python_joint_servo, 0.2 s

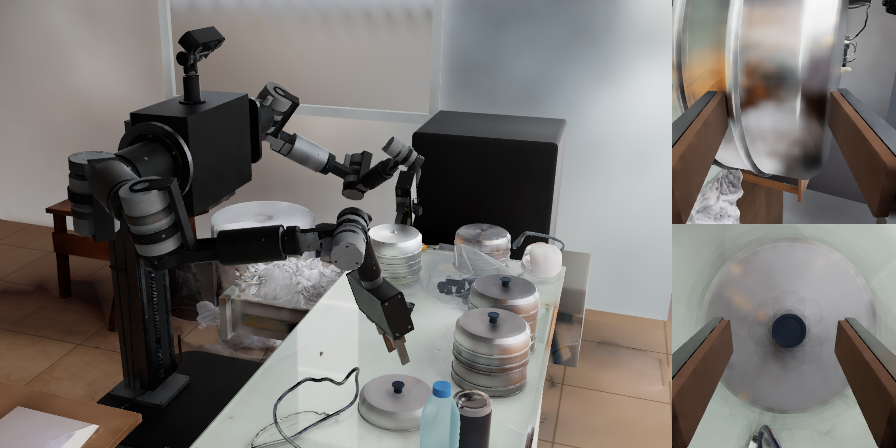R joints -3 51 15 -52 91 82 -33, 698 -500 127, 23 24 -94, 71 -71 0, 44. L joints 36 58 121 95 77 73 -49, 512 190 116, 8 -92 -38, 2 -38 93, 42. Camera 1021 -1742 852, -32 88 -34, 94 34 0
right.servo_j([-0.057, 0.892, 0.264, -0.913, 1.580, 1.434, -0.573])
right.gripper.move(0.044)
left.servo_j([0.637, 1.018, 2.113, 1.655, 1.343, 1.281, -0.859])
left.gripper.move(0.042)

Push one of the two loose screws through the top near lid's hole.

left.gripper.move(0.040)
